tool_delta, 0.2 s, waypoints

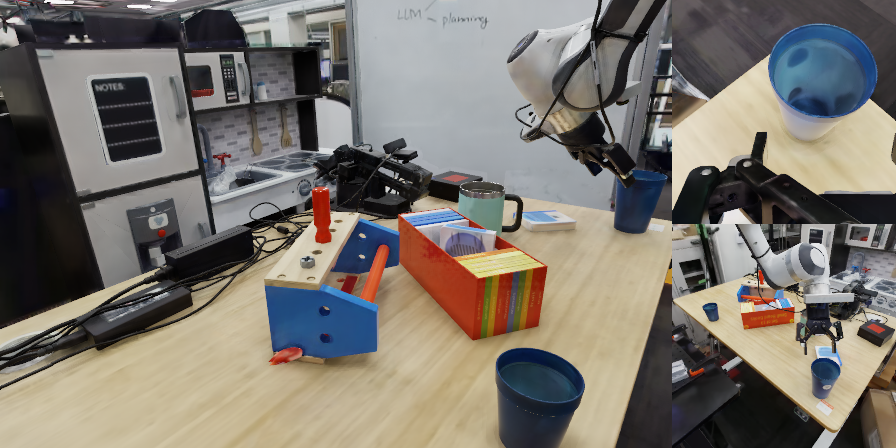R 554 244 825, 66 75 5, 9 -1 -100, 89. Camera 360, -2 36 93, 100 5 0

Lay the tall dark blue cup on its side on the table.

R498499500500500500500
